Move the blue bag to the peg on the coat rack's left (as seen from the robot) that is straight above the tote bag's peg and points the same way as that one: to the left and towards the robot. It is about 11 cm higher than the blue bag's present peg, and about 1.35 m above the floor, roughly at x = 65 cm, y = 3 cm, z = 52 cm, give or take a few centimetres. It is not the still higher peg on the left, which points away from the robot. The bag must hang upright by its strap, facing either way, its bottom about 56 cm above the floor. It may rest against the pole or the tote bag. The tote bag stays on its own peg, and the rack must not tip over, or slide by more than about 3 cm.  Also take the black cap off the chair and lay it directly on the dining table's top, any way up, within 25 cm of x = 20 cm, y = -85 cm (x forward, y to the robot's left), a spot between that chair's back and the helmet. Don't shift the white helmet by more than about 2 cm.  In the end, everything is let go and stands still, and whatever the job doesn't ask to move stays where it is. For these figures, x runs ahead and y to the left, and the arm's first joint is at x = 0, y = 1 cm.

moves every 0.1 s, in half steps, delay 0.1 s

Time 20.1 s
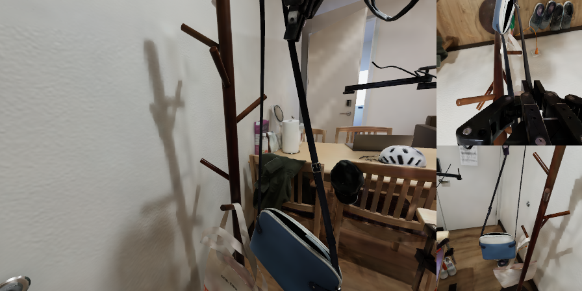C515 R537471333476595518432496427011e657434267

R394478461508460518490
R386482469508462520490
R380486486508460522490
R380488500510458522490
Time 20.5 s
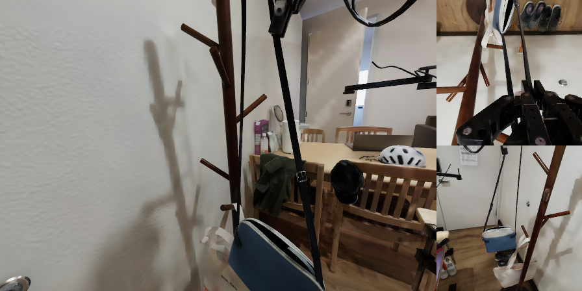C515 R523472325467593514447494415011e654433269

R394484509510462520490
R412480527510468518490
R427472539510472518490
R439464545508476518490
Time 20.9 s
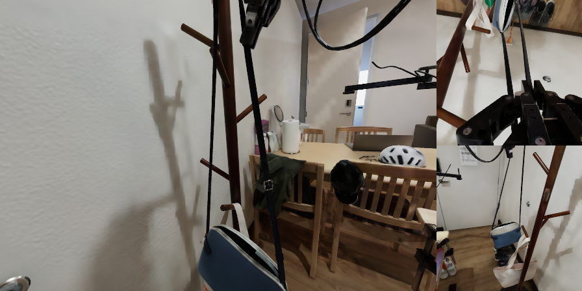C515 R513475325460591512459494409011e650432273

R447462545508478516490
R456462535506482516490
R458462529506484514490
R462462524506486514490
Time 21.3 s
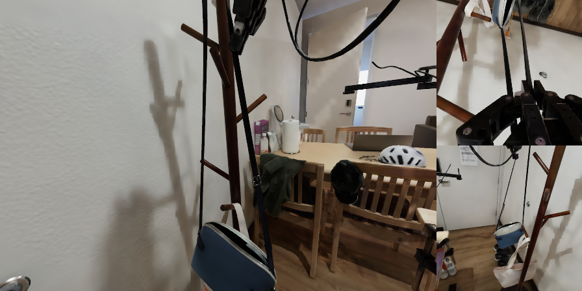C515 R509475331457589510467495406011e647431276

R462462524506486514490
R464462526506488514490
R464462528506488512490
R464464526506488512490
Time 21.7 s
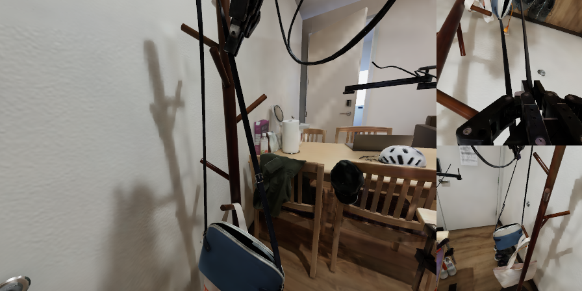C515 R507475333455589510470495405011e646431277

R466464522506490512490
R470464516504492512490
R472464512504494512490
R474462510504494510490
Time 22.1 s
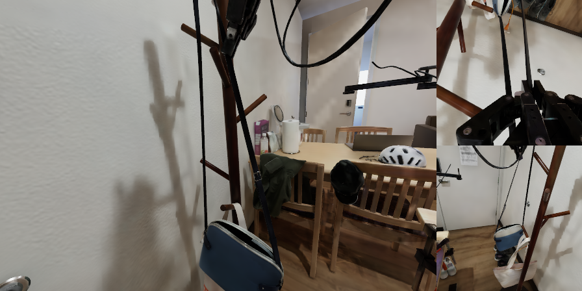C515 R506475334454588509472496404011e645431278

R476462510504494510490
R480468510504494508490
R486480510502496506490
R492492506
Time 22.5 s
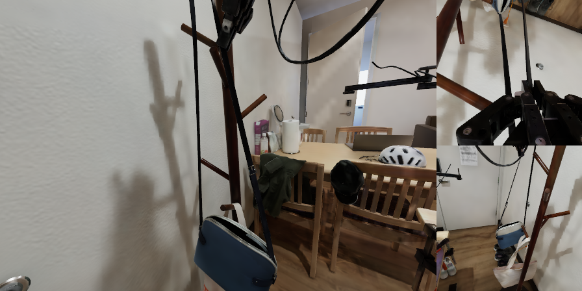C515 R504471335450586510474496403011e645431278

R496500502
hold
R502504498
R502500498
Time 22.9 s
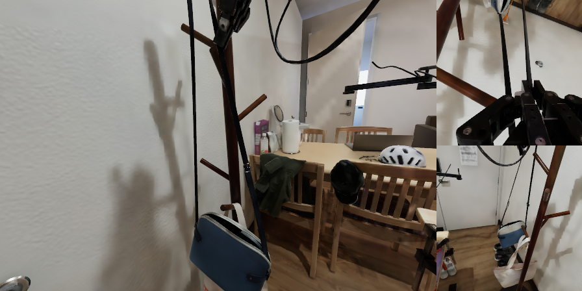C515 R503470336449586509475496403011e644431279

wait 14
R502504500
R508516512
R514528526496500500490
R521548544
R527564560494498502490
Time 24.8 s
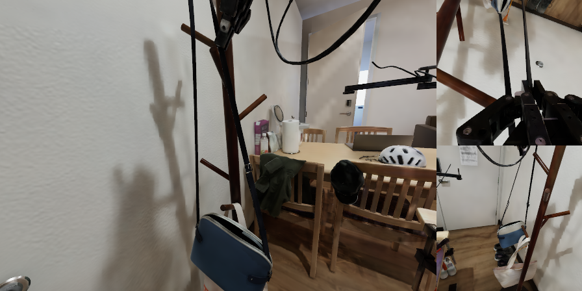C515 R504472338450586508475494403011e644431279

R521554550
R519560552498498504490
R517564550498498504490
R513554540
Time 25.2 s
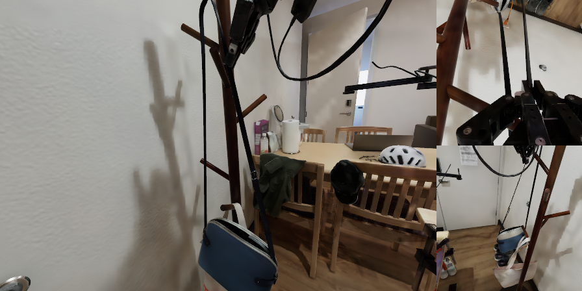C515 R508479345449586506475492404011e645431280

R515564542498498504490
R515572544496498504490
R512562536
R514570538496498504490
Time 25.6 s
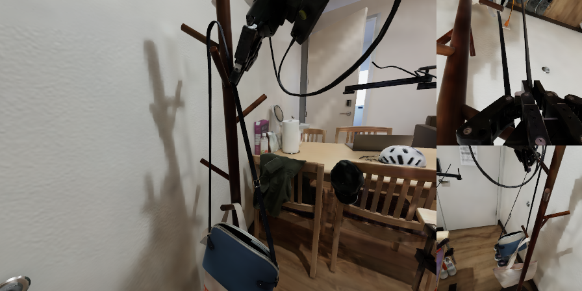C515 R510487350448585504475489404011e644431282

R513576540496498504490
R510562532
R510562530
R508562528500498502490
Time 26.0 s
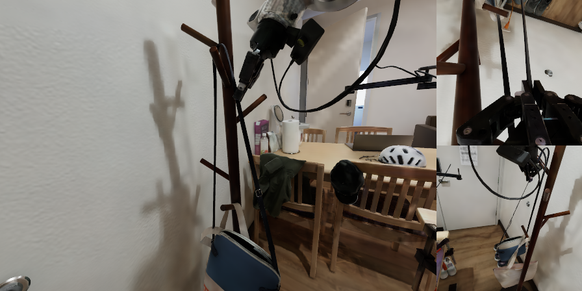C515 R513497356447585501475486404011e642431284

R508560526
R508558524
R504542518
R502538514
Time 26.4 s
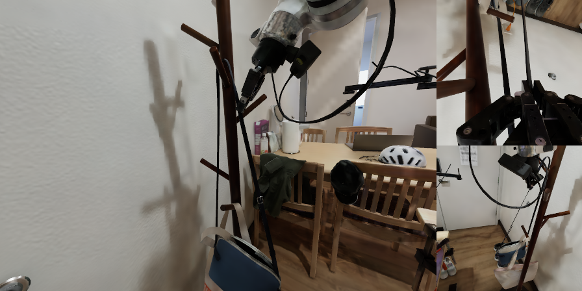C515 R514504359446584501475485404011e641431285

R500534510
R500534510
R500528508
R500526508504500500490
